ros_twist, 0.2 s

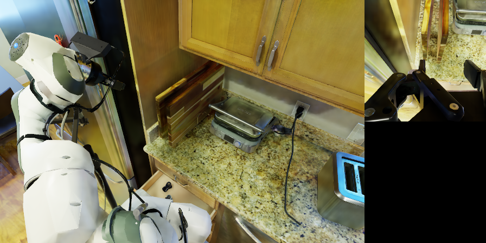R 185 392 567, 69 8 -71, 8 -100 -4, 52. Camera -203 -220 1051, 55 45 -70, 62 -78 -1

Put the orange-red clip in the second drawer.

twist: {linear: {x: -0.133, y: 0.185, z: 0.154}, angular: {x: 0.11, y: -0.46, z: 0.00}}
gripper: {position: 0.052}
